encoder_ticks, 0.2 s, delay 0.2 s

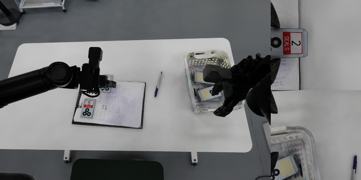R joints -47 -81 53 -93 -8 14 81, 393 -460 142, -7 21 -97, 99 -9 -9, 72. L joints -73 18 -92 -76 131 26 64, 521 -2 48, 34 -2 -94, -8 -100 0, 57. Camera 133 -214 858, 41 8 -91, 3 -100 -7
1510,1129,2657,993,1961,2203,2964,72,1212,2258,1003,1179,3541,2340,2780,57

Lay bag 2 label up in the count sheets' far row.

1516,1101,2670,956,2031,2163,2941,72,1212,2257,1003,1180,3541,2340,2779,42
